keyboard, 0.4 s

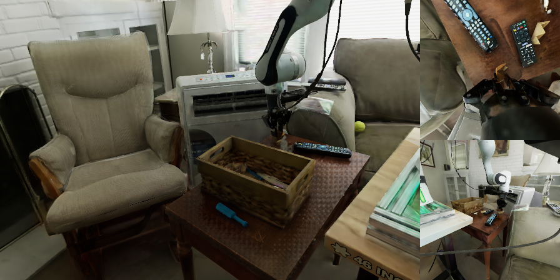R 251 484 1002, 6 99 -13, -91 0 -42, 23. Camera 531, -3 44 90, 100 7 0

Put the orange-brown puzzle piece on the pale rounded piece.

> s1 x23
